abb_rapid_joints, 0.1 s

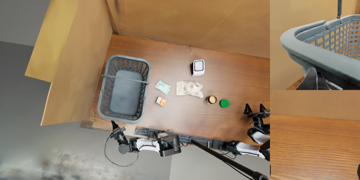R joints -43 98 18 63 -50 -14, 331 -381 123, 97 14 -17, 15 -99 -1, 98. L joints 108 83 35 47 68 2, 56 608 260, 78 62 0, 62 -78 1, 0. Camera 129 475 1315, 14 2 -99, 16 -99 0
T_ROB_R: MoveAbsJ [-43.3,98.2,17.7,63.2,-50.4,-13.7], vmax, fine, tool0;
T_ROB_R: g_MoveTo 98.4;
T_ROB_L: MoveAbsJ [107.5,82.8,34.6,46.8,68.5,2.2], vmax, fine, tool0;
T_ROB_L: g_MoveTo 0.0;

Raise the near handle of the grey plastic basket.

T_ROB_R: g_MoveTo 99.2;
T_ROB_L: MoveAbsJ [107.3,80.9,36.3,43.6,68.4,0.8], vmax, fine, tool0;
